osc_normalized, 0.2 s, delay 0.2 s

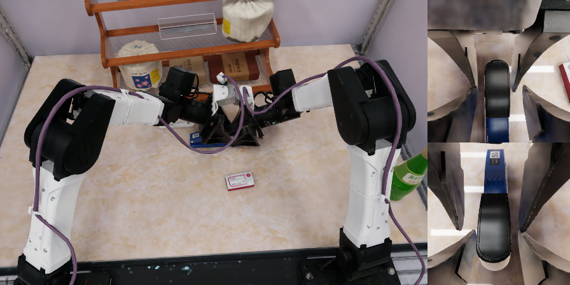R 377 -89 28, 0 92 -39, 100 0 -1, 52. L 373 -78 55, -3 -91 -41, -100 1 5, 57. Camera -128 -8 745, 56 -3 -83, -6 -100 0

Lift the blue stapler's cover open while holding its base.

[0.002, -0.001, 0.003, 0.004, -0.003, 0.001, -0.15, 0.000, 0.000, 0.000, 0.007, 0.006, 0.000, -0.29]
